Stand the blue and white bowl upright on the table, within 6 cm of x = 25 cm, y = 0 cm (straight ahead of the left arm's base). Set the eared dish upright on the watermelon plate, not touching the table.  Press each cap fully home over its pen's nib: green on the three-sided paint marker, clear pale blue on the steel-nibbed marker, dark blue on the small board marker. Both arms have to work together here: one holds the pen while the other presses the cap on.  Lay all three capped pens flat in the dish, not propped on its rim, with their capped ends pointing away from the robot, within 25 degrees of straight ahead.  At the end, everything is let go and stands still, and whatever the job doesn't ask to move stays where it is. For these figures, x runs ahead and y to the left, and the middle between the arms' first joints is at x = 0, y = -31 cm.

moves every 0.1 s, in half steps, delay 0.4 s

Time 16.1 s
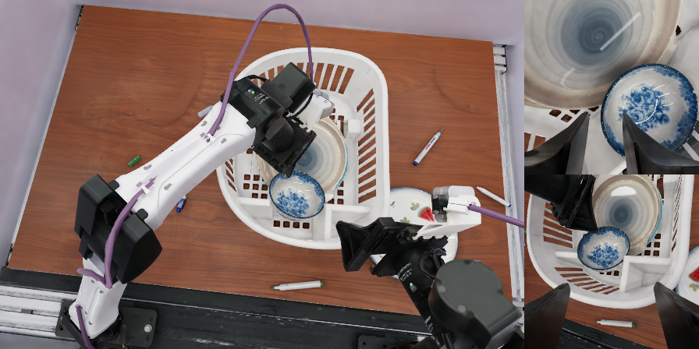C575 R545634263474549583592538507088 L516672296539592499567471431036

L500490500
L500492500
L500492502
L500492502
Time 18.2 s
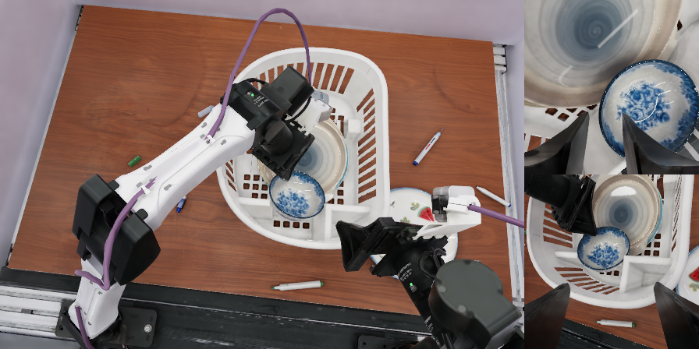C575 R545634263474549583592538507088 L515673294538593497567471432036

L487538491493502509465
L489538491493502509465
L489538491493502509477
L491534487491502507500
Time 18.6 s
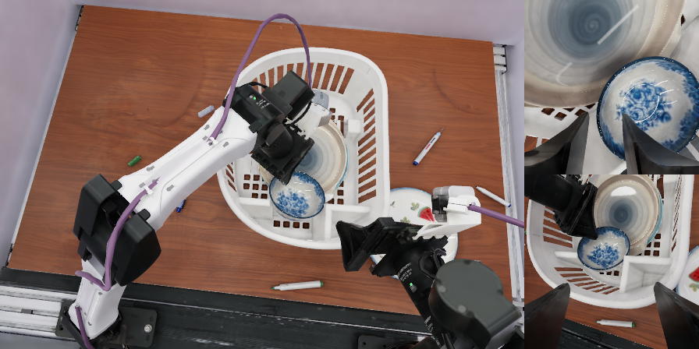C575 R545634263474549583592538507088 L515675292536593495567470432036

L491532487491502507500
L491532487491502507500
L493524491493502507496
L493514493494502505496
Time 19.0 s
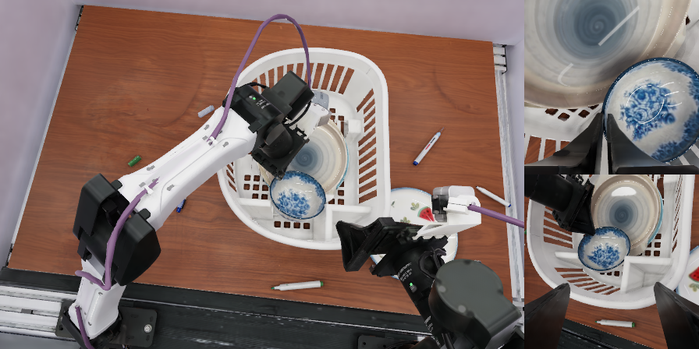C575 R545634263474549583592538507088 L515675293536593496567471432006

L494484501502500502496
L497464508508500497496
L498436520511498491496
L501410532518496484496
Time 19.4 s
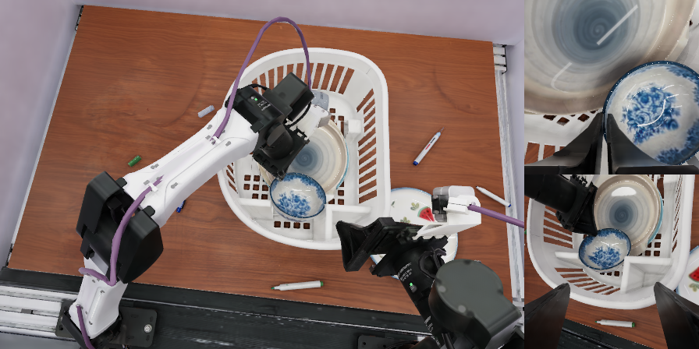C575 R545634263474549583592538507088 L515677293536593495567470432006

L501406532518496484496
R496504504498500498460 L497384549522494478496
R493508509496500498460 L495360563527492469496
R493506509498500498460 L495364561525492471496
R493504511498500498475 L493356565527490467496
R495496507500500500479 L501366550525494471496
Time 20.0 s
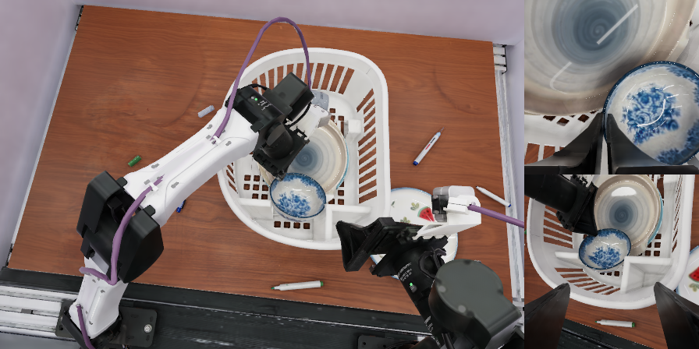C575 R545634263474549583592537506064 L515677294537593495567470432005

R490502517498500498489 L495356551526494465496
R481508524496500496500 L486342556526494461496
R483504524 L488350552526494463496
R486490520 L491362547525494467496
